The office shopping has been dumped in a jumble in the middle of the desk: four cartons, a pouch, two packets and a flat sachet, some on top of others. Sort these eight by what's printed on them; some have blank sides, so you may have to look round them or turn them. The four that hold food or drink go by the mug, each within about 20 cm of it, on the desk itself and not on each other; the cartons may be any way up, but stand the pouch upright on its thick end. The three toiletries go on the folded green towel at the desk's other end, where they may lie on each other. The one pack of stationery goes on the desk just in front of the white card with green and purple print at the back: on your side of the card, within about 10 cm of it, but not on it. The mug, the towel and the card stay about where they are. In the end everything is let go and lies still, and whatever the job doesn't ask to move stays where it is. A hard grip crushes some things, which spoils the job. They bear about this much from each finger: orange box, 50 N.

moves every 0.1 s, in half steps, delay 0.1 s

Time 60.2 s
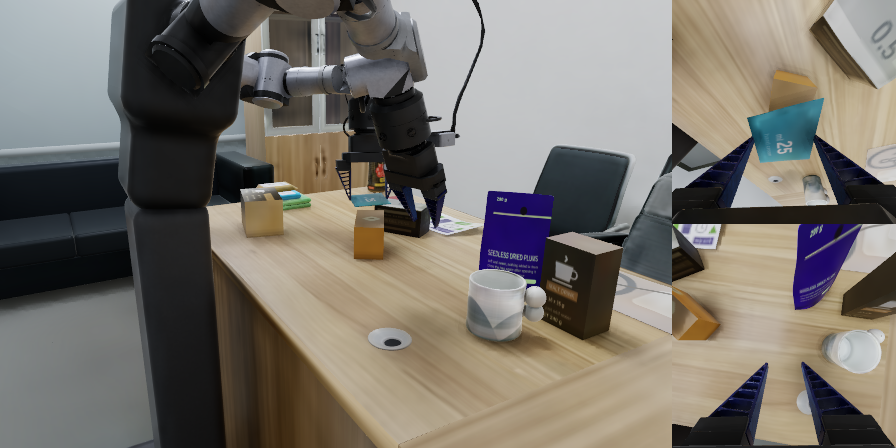C517 R538568475534590527562500421050e490468409 L514577554501599487598501519088e453507593

L439502596504452502490
L433504608504450502490
L433502604504448502490
L433502608504448500490
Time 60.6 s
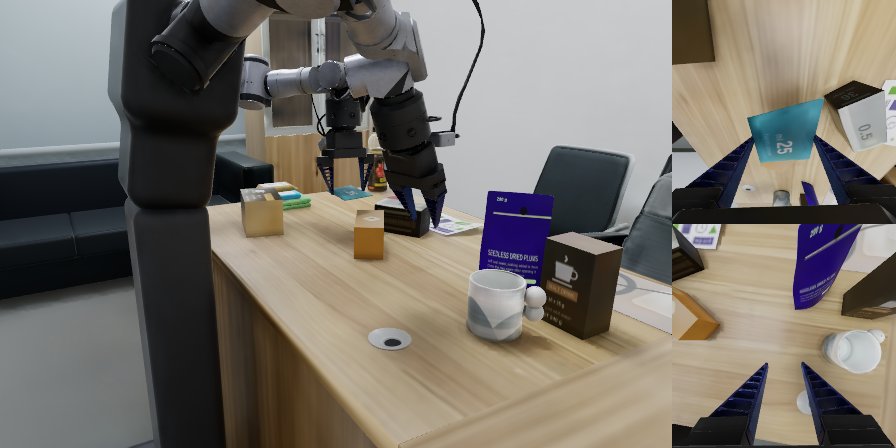C517 R538568475534590527562500421050e490468409 L501577576504600491583502556088e437509609

L433502606502448500490
L433502608502448500490
L433502606502448500490
L433502606502448500490
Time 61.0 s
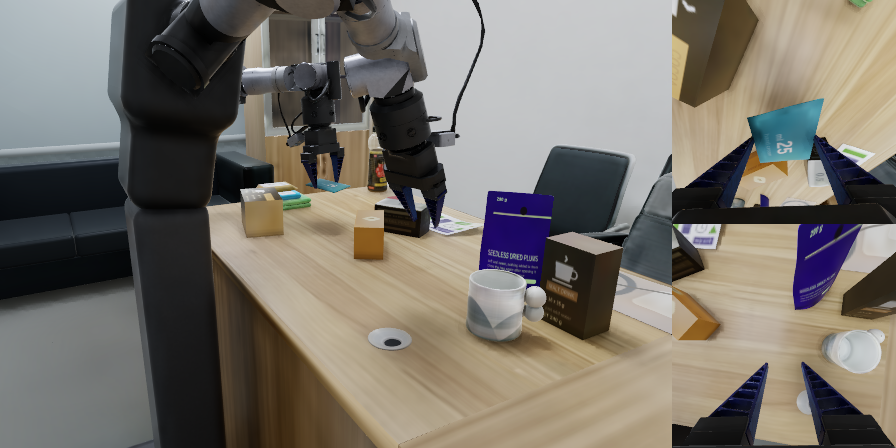C517 R538568475534590527562500421050e490468409 L487578599506600496555500584088e418507621

L433502606502446498490
L433502608500446498490
L433502608500446498490e417486510
L435502608502446498490e423486505
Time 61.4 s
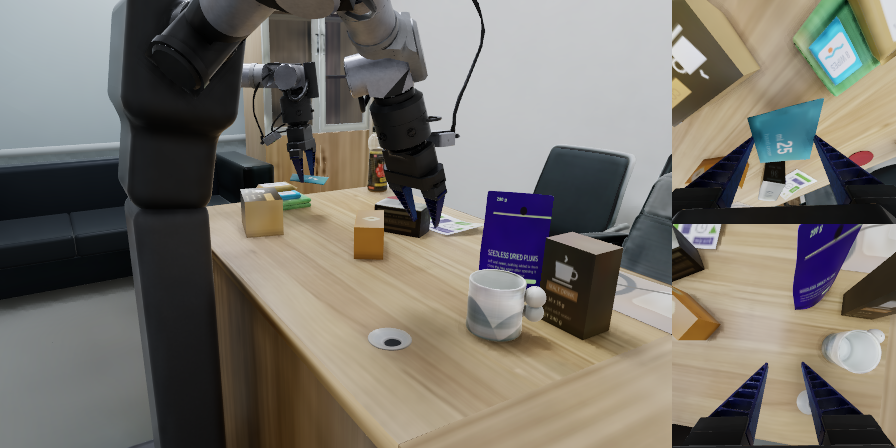C517 R538568475534590527562500421050e490468409 L474578622508600499518499598088e400502626

L435504608500446496490
L432506610500446496490
L430510614500444496490
L435522606498448496490
